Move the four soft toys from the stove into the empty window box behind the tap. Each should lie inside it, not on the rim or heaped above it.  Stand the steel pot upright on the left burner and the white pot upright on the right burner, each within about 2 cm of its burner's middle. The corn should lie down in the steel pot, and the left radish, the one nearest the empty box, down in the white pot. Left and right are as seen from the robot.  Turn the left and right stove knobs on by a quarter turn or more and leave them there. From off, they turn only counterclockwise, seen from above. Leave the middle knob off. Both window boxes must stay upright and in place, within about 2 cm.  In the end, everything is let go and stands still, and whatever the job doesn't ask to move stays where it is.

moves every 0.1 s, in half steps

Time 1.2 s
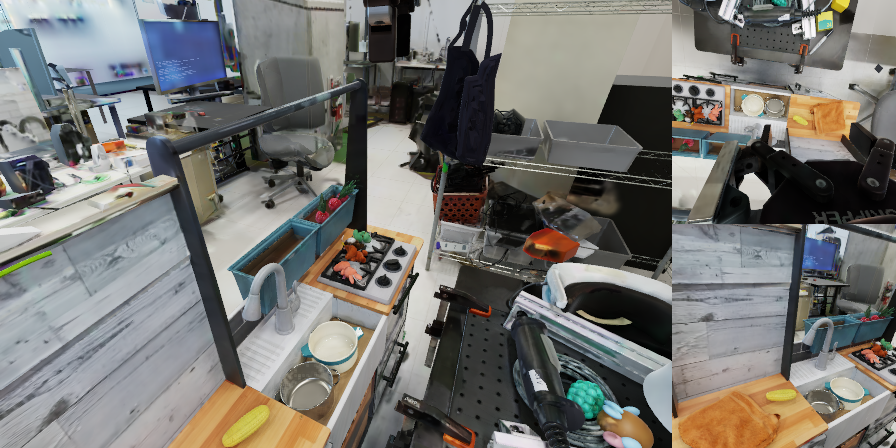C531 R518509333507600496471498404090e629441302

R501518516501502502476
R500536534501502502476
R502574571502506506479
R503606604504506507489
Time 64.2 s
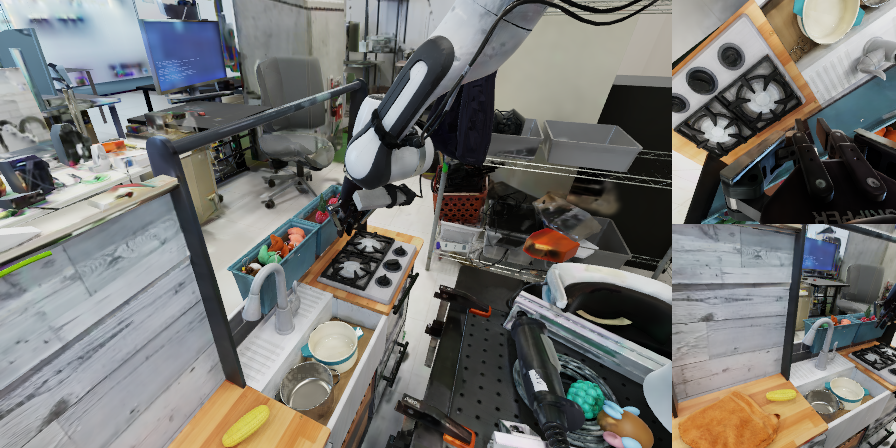C531 R509615426479597512415488450022e582476358

R611550582484568489500
R603560588482568491500
R592570594482568491500
R584578601483568493500
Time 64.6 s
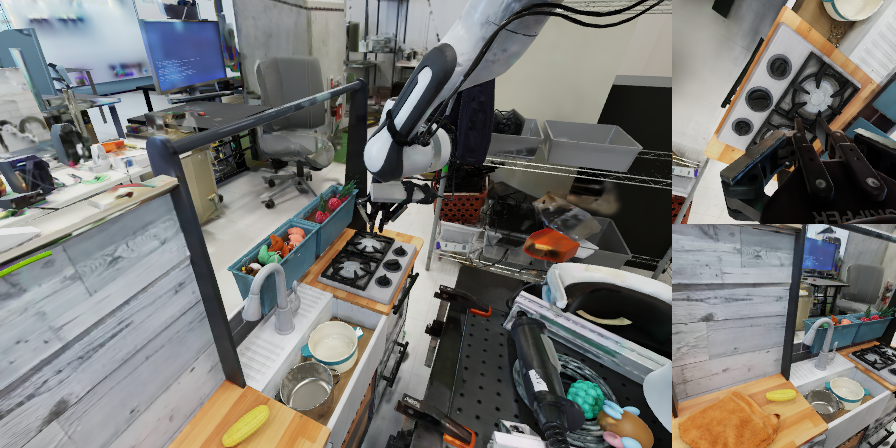C531 R533620441491599510401492490022e583479361

R574580604483564493500
R570582603484560495500
R559580596484556495500
R551580591486554496500
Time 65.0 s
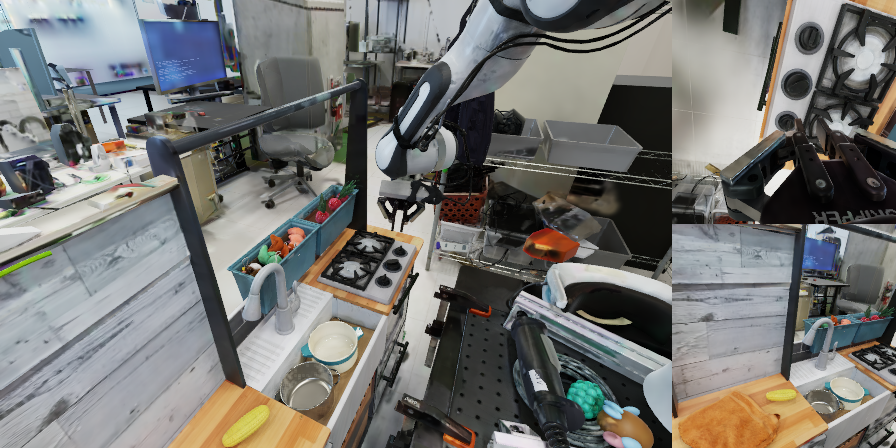C531 R548627453497600505402496519022e584486367

R534584577488546496500
R519590565489540497500
R500596546492524501500
R488598533494512502500
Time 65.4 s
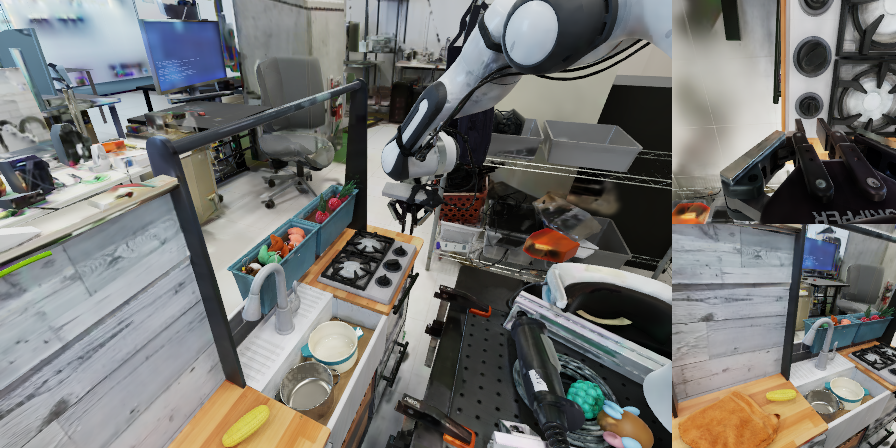C531 R559637463502600501410501543022e585498373

R478590522495502504500
R473582513
R469564508495498504500
R466552505495498504500
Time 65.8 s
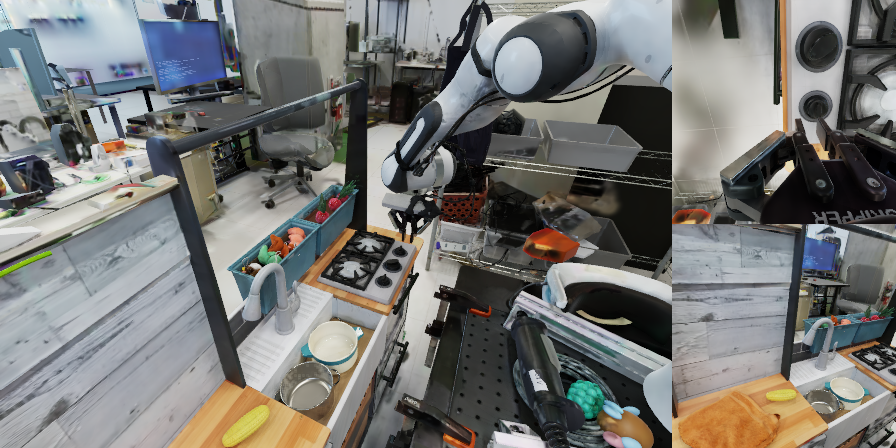C531 R560645465502600501410502544022e585506376

R465538503496498506500
R466530500496496506500
R470526499496496506500
R472524497496496506500
